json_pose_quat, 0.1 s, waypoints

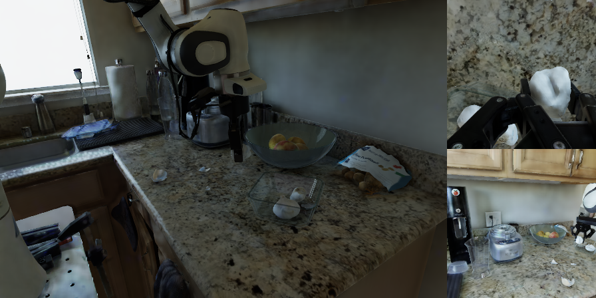R 534 62 119, 5 -2 -100, 68 73 2, 40. Camera 118 -491 405, 52 78 -36, 82 -57 -6
{"arm": {"position": [0.534, 0.062, 0.119], "rotation": [0.025, 0.364, 0.931, -0.001], "gripper": 0.040}}

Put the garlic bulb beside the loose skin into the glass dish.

{"arm": {"position": [0.550, 0.019, 0.122], "rotation": [0.039, 0.429, 0.902, 0.016], "gripper": 0.001}}
